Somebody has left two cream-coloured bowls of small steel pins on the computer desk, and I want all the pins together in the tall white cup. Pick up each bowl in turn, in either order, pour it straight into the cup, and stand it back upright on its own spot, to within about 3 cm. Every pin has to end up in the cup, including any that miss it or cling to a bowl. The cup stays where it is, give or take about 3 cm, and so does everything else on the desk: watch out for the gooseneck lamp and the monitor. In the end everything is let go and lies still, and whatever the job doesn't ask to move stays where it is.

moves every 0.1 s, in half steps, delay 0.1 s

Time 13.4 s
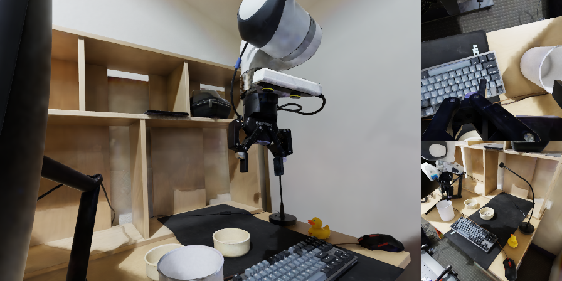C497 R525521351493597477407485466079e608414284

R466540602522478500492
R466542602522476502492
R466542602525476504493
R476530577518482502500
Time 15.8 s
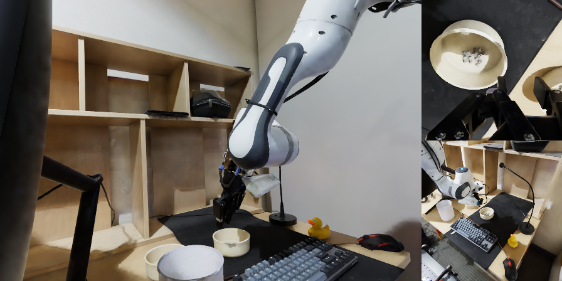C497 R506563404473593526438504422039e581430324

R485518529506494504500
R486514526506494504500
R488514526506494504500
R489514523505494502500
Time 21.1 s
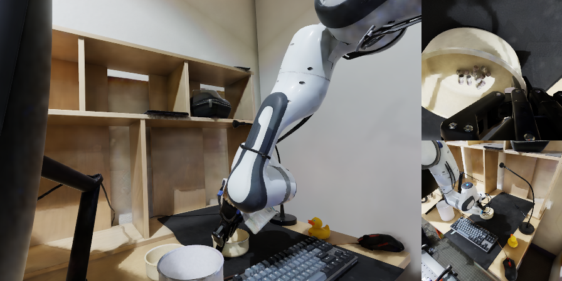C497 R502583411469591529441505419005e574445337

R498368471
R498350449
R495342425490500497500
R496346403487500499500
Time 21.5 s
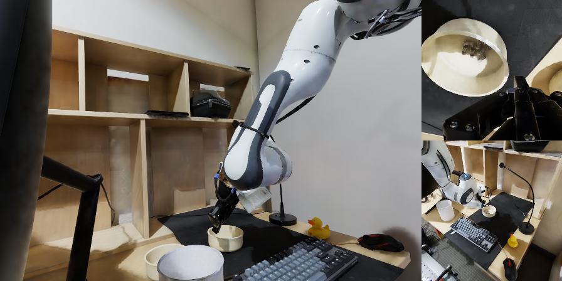C497 R499567411468590531441506420000e577437331

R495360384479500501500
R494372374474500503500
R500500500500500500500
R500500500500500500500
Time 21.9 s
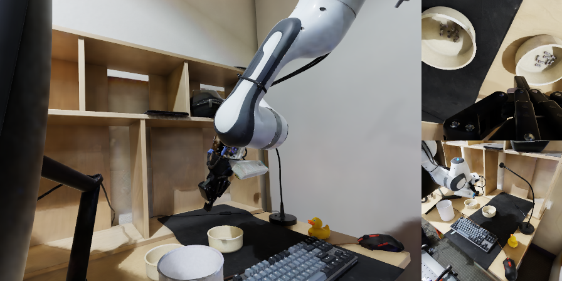C497 R494548399465591524439498421000e583426319

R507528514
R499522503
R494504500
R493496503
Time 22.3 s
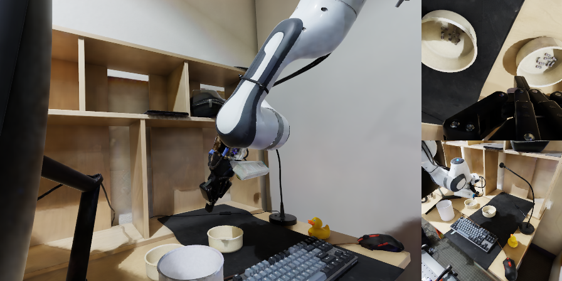C497 R495550399466591525438498422000e584426319

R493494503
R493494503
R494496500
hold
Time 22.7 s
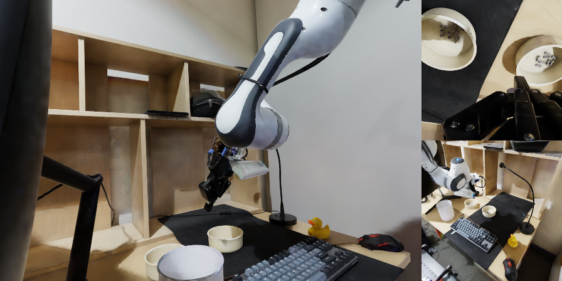C497 R494549400466591525438498421000e584426319

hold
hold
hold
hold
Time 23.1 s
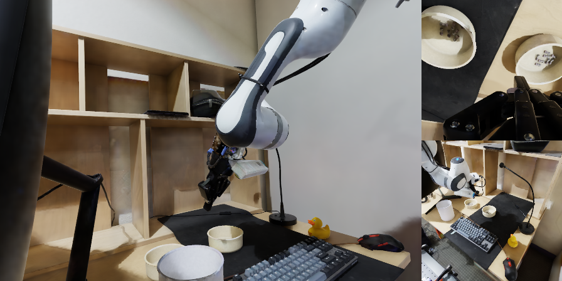C497 R494549400465590525439498421000e584426319

hold
hold
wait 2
R506506528500500500540
R510512554502498499540
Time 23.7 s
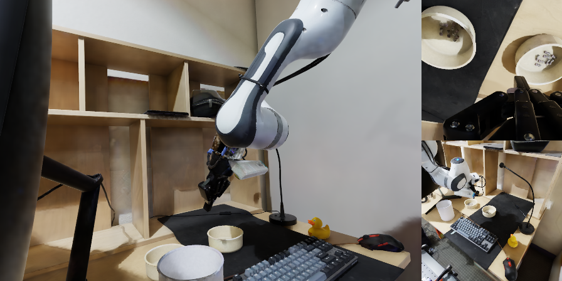C497 R494549400465590525439498421001e584427320

R512534572504494500538
R512556579508490499529
R507560566508490499520
R501574553511488500512
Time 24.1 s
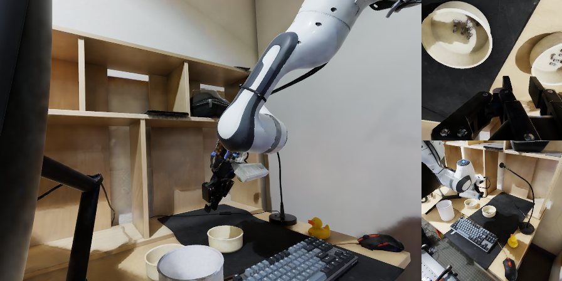C497 R497553408466590526439499421032e583430325

R495582544513488500500
R495582538513488501500
R497586533511490500500
R498582529509492501500
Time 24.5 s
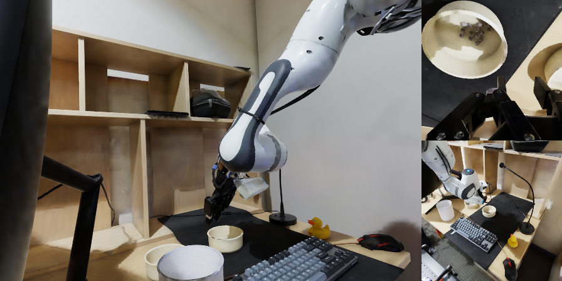C497 R497564414465589527441502419039e581437334

R500572523508492499500
R500560522508494499500
R500548517508494499500
R499538515508496499500
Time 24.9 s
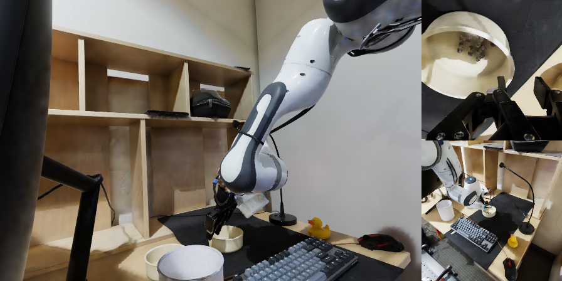C497 R497575415464589527442502418039e578444339

R500530513508496499500
R500524513508494499500
R500516511508494499500
R502514510507494497500
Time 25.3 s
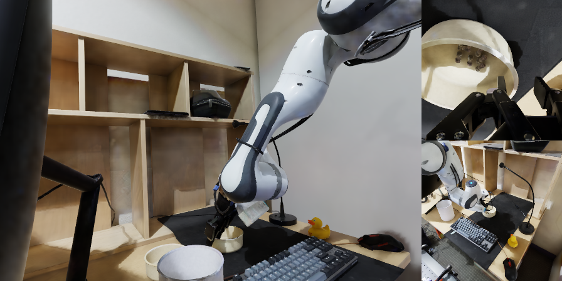C497 R497580416464589528442502418039e577448342

R502514510507496497500
R503516509507496497500
R503518507507496497500
R501514508508496499500
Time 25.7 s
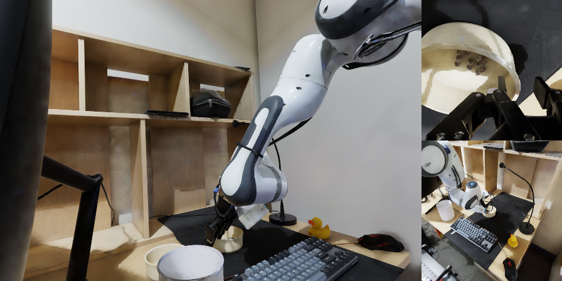C497 R497582416464589527442502418039e576449343

R501508508508494499500
R501504508507494497500
R501500508507494497500
R503500507507496497500
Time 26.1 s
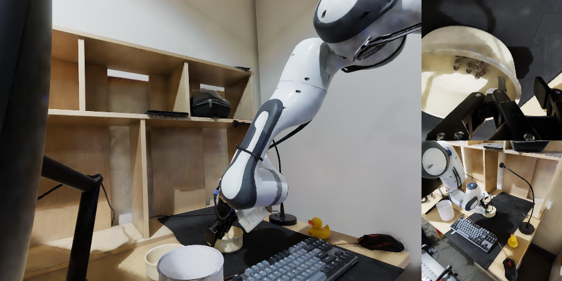C497 R497584416463589528442502418039e576450344

R502500506507496497500
R503500503506496498500
hold
hold
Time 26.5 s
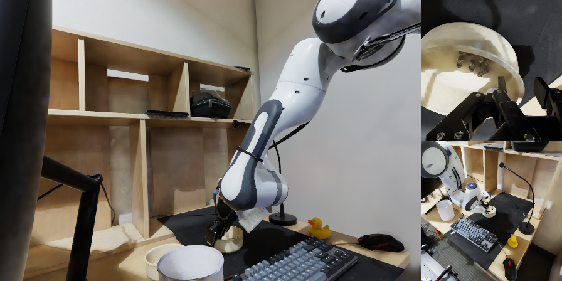C497 R497584417464589529444504417039e575450343

R508500499502500499460
R512498498502502499460
R511498496502502499462
R511498494500502500472
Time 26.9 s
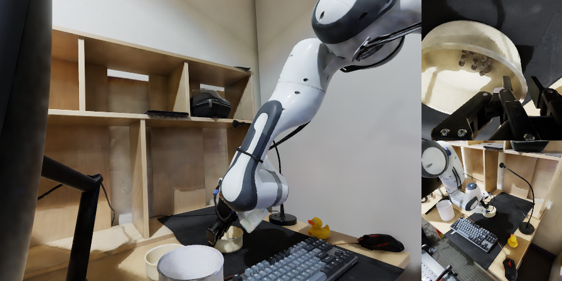C497 R497584418464588530445506417023e575450343

R507498491500502500481
R505496492498502501490
R505496492498502501494
R505496492498502501494
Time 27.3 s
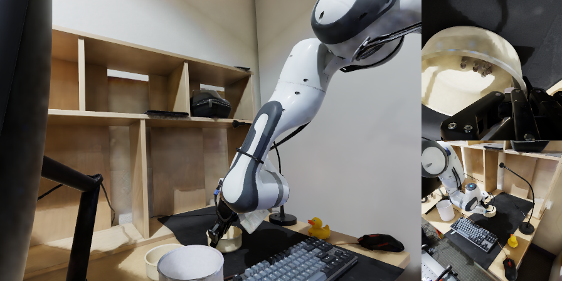C497 R498584418464588531445507417006e574450343

R505496492498502501494
R505496492
R505496492
R504496492
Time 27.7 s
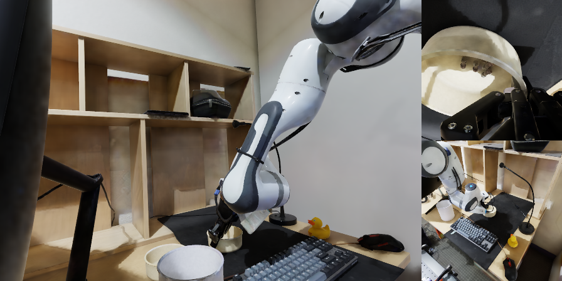C497 R498584418464588531444506417006e574450343

R502496493
R500496496
hold
hold
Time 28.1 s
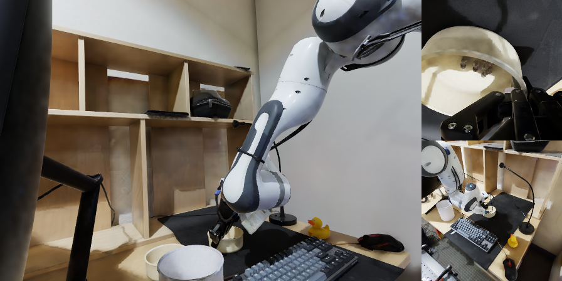C497 R498584417464588531444506417006e575450343

hold
R500498504
R501498504
hold
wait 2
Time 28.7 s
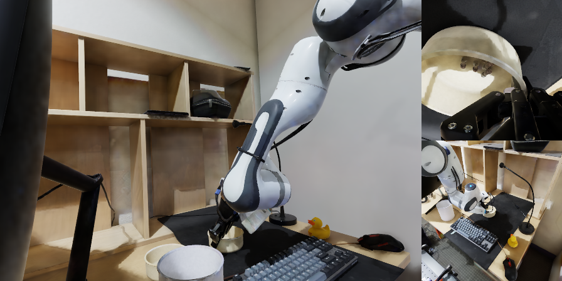C497 R498583417464588531444506418006e575450343

hold
hold
R497480499
R497458499
R498426494
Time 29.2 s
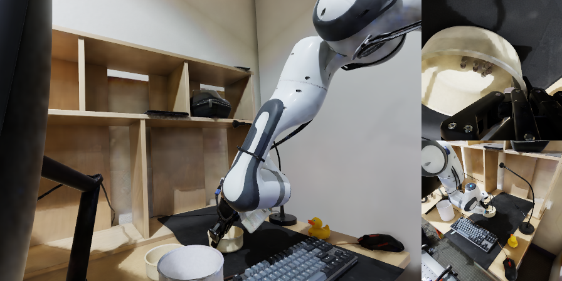C497 R498583417464588531444506417006e575449342

R500402487
R499378468
R499364451
R494360427494506500494
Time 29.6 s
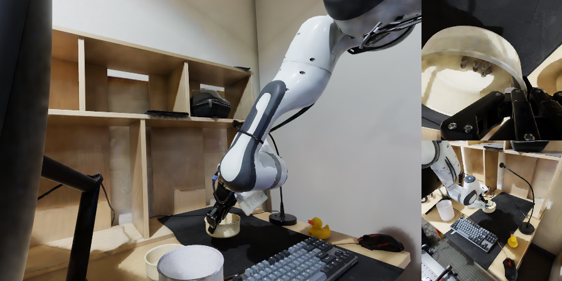C497 R496569417463588531445506416006e578441337

R492362409490508502494
R487374390481510505494
R482386378476510509494
R487410385476510509494
